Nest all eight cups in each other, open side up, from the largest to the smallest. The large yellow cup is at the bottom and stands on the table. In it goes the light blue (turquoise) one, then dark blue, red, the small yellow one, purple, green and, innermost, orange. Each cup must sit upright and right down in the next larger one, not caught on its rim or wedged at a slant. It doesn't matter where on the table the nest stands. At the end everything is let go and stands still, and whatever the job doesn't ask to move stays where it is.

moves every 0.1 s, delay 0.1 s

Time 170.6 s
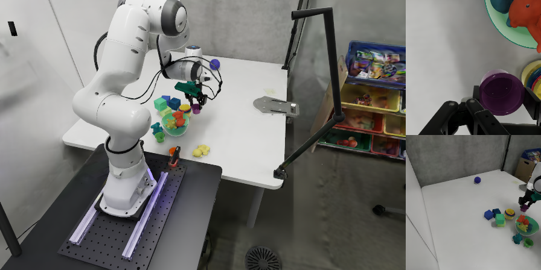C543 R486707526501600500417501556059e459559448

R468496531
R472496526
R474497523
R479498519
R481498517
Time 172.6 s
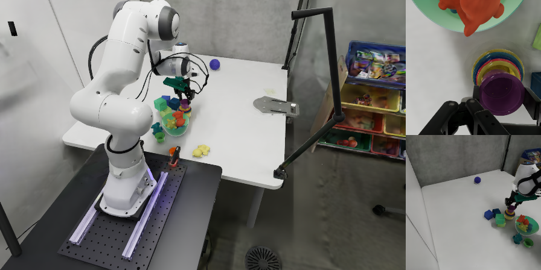C543 R471710542501600500417501556059e453567456

R498495499
R500496498
R501496497
R501497497
R500497497
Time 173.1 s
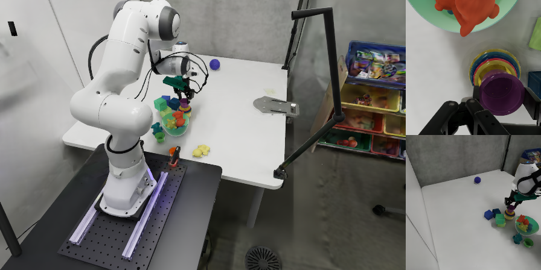C543 R471709542500600500418500557059e453566456

R498499497
R498500497
R498500497
R499500498
hold
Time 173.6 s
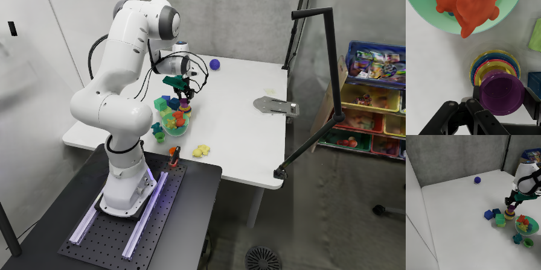C543 R470709542499600499418500557059e453566455

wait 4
R501503503
R502505504
R502508505
R502512505
R502517505
R502521505
R502520506
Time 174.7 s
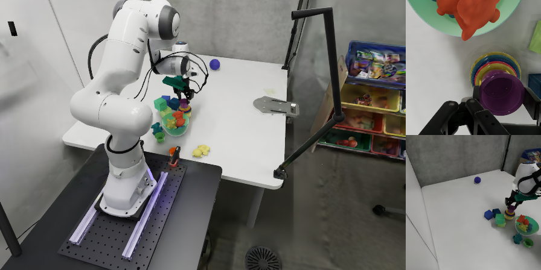C543 R470710541499600498418500557059e453566456

R503520508
R504519509
R504520509
R504523507
R503525506
R503528505
R503528505
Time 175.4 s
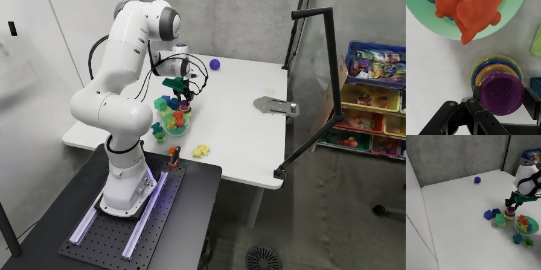C543 R470711540499600498418500557059e453567456

R503527505
R502526504
R502525503
R503521504
R504510505
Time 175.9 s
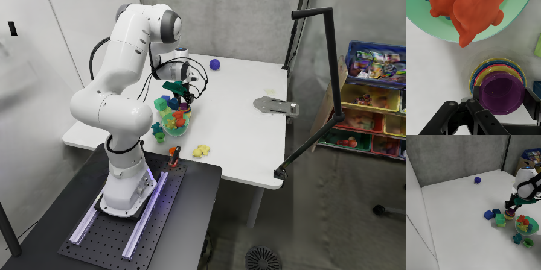C543 R469718540499600499418499557059e454570458

R503500506
R501500502
R501499500
hold
hold
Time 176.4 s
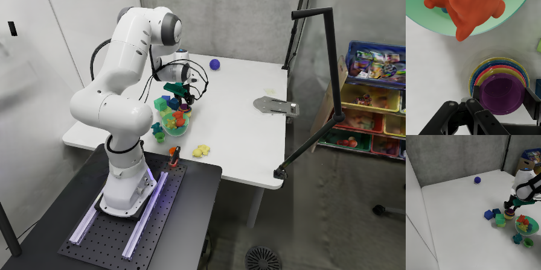C543 R470718542499600500418500557059e454572459

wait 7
R500499498499500500514
R500498498499500500514
R500490498499500500514
R500482500500500500506
R496464495
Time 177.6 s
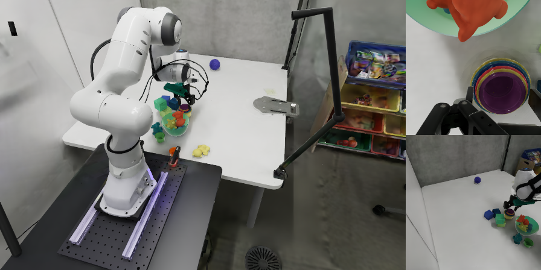C543 R471718541500600499418500557073e453570458

R492447489501500499500
R484447475501499499500
R476453461501498499500
R470463450501498499500
R468474446502499499500
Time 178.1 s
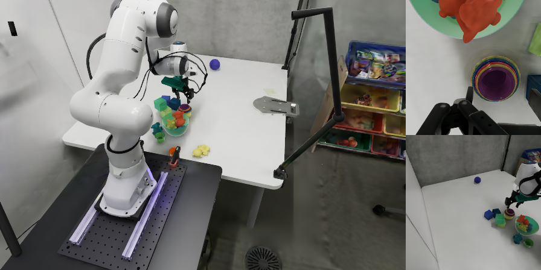C543 R467706537501600500416501555073e451562453

R467482446504499499500
R468487446505500499500
R476489459505501499500
R477488459505501498500
R477487459505501498500
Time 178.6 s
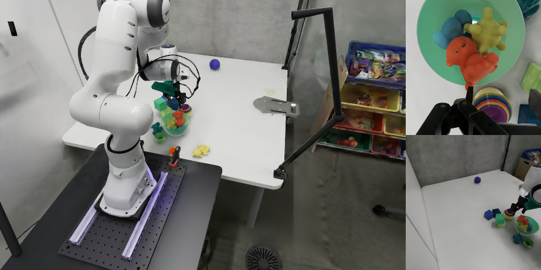C543 R459704523502600502414501552073e447552447

R474488455506500498500
R479488464505501498500
R478487462505501498500
R477487460505501498500
R473487455506501499500
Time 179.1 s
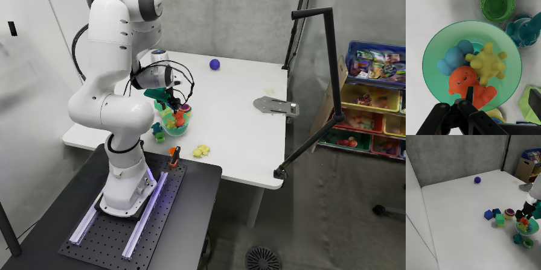C543 R452704511504600504413502549073e442547442

R477487464505501499500
R476489462505501500500
R476491461506501499500
R473494457506501500500
R477493465505501500500
